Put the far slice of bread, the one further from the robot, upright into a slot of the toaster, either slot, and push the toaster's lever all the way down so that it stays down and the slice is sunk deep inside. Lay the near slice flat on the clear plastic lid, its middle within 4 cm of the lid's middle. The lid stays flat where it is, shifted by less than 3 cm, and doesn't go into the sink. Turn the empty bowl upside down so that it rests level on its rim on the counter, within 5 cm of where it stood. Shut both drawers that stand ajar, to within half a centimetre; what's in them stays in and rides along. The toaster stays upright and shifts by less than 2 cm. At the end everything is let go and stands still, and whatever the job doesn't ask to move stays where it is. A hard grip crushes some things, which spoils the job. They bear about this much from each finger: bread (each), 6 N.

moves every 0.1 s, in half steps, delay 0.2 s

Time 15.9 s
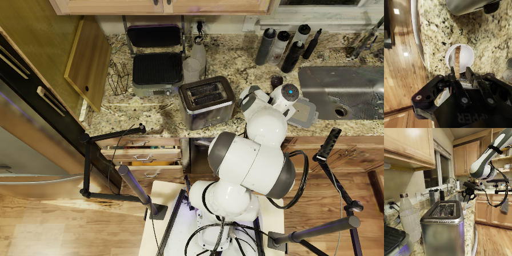C563 R587767403501594534501466594033e534648295

R499496502
hold
hold
hold
hold
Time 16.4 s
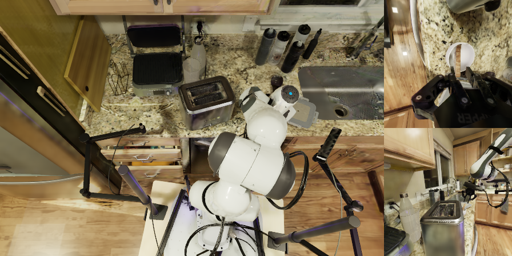C563 R587767403501594534500466594033e534648295

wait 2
R501518507
R501536513500498500500
R502554521503496499500
R503554523504496500500
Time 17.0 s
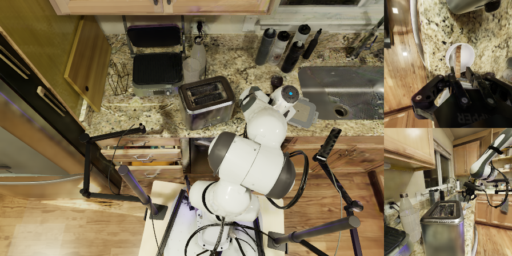C563 R586769404500594534500466594033e535649298

R504536517503498499482
R504522511501498498482
R502506505501500498485
R502504501502500501495
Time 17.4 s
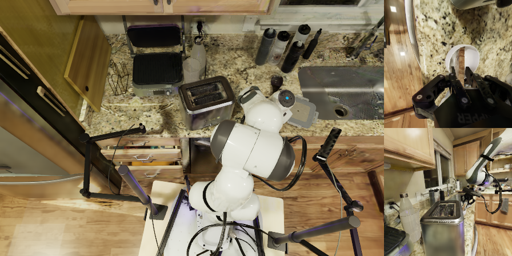C563 R587778408499594535497465594020e536650306

hold
hold
hold
hold
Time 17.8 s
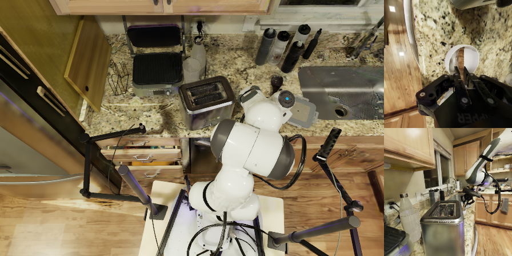C563 R587778408499593536497464593014e536650306

R501476494
R501450487
R499406482498504499500
R500384480496506500500
R499402487494504499500
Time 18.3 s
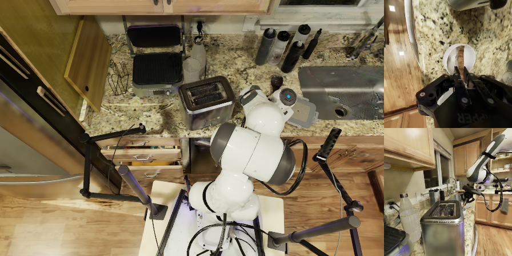C563 R587768406500593536498464593014e535649299

R499434493
R501480498
R501496498
hold
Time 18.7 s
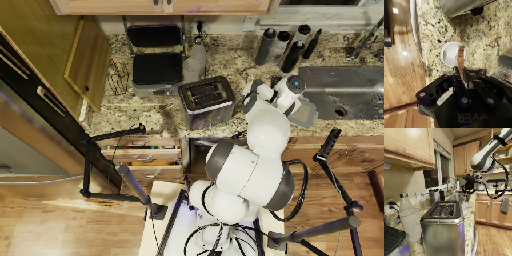C563 R587753405500594534500466594014e532648288

hold
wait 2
R520502504509500500500
R540506509515498500500
R573518517526498500500
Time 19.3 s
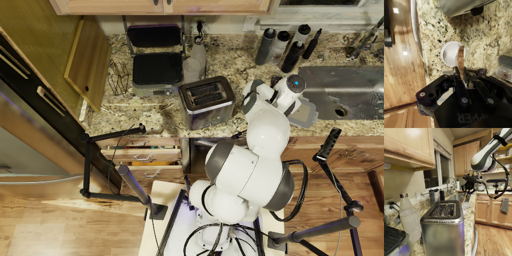C563 R588753405501593536500464593014e533648289

R593524528532500501500
R600528531533508499500
R594528530529514498500
R589530530524522495500
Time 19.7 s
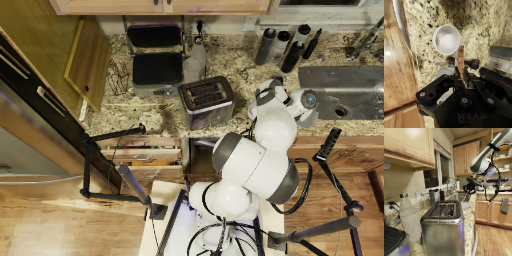C563 R606757408502585553502447585014e537649297

R591534527522530494500
R591538527519538495500
R591538527519544495500
R590538524516544494500
